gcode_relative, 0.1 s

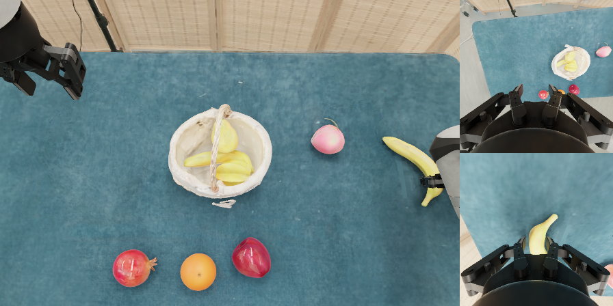R 529 -522 24, 27 4 -96, -17 98 0, 46. L 494 252 418, 0 0 -100, -2 -100 0, 59. Camera 249 -17 846, 36 2 -93, 7 -100 1

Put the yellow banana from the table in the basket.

T1 G91 G1 X0.7 Y-0.3 Z-0.2 A0.0 B0.0 C0.0 S5.8
T2 G91 G1 X0.0 Y0.0 Z0.0 A0.0 B0.0 C0.0 S59.8
